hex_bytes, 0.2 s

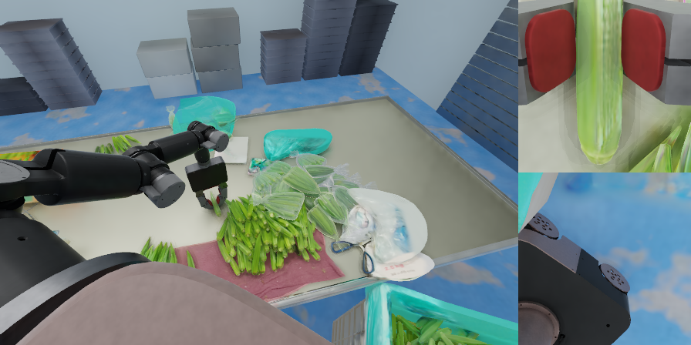R 559 796 -239, 0 100 0, 13 0 -99, 106. L -204 852 569, -1 100 -1, 92 1 39, 19. Base. Head 30 48. Camera 862, -1 74 67, 100 1 0

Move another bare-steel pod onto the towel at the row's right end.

7F87FD7FD8027FA7F10088707DF6A78078197F6D47800800800800800
